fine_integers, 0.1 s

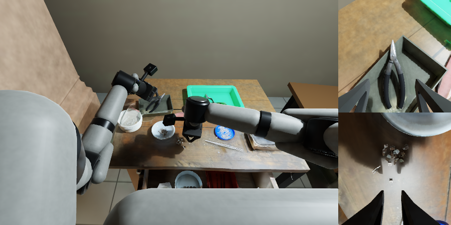R 449 -30 42, 1 0 -100, 98 -20 1, 22. L 660 135 96, 53 -43 -73, -65 -76 -2, 57. Base. Camera 62 57 595, 69 0 -72, 0 -100 0
44896,-3034,4197,24282,19904,123,2165,66029,13544,9649,25509,-9496,10140,5694,0,0,0

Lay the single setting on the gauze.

44911,-3115,4030,24303,19863,60,2290,66029,13548,9649,25509,-9496,10140,5780,0,0,2
